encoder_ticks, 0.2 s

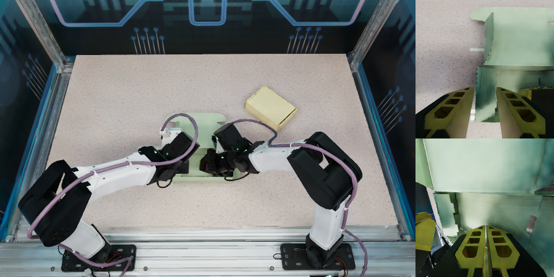R joints 41 107 51 0 -21 51, 273 15 14, 15 63 -76, 0 -77 -64, 0. L joints -46 89 49 -24 -24 -41, 282 106 66, 57 0 -82, 0 -100 0, 36. Camera -163 7 951, 50 -1 -86, -1 -100 0
2513,3263,2631,2052,1804,2627,0,1520,3062,2605,1773,1773,1585,36

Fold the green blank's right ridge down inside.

2512,3263,2627,2033,1805,2626,0,1523,3064,2603,1770,1775,1585,36
